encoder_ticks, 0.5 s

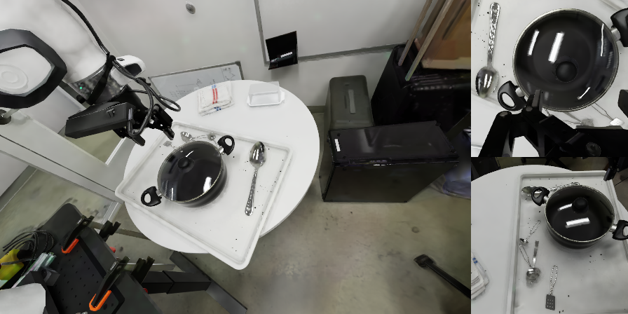R joints -4 11 0 -139 -2 151 -35, 491 -35 283, -1 -1 -100, -55 83 -1, 88. Camera 391 -463 604, 35 49 -80, 52 -81 -26
1997,2174,2052,466,2020,3761,1655,88

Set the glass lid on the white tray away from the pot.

1987,2193,2058,483,2043,3761,1619,88
